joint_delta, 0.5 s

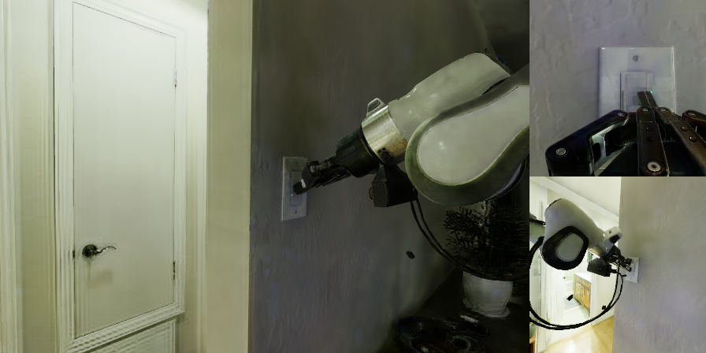R joints -59 -2 62 -132 6 192 -3, 697 15 558, 88 -1 -48, 1 100 0, 0. Camera 357 482 605, 68 -73 -5, -73 -68 2

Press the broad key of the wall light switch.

R668477311483398481600501
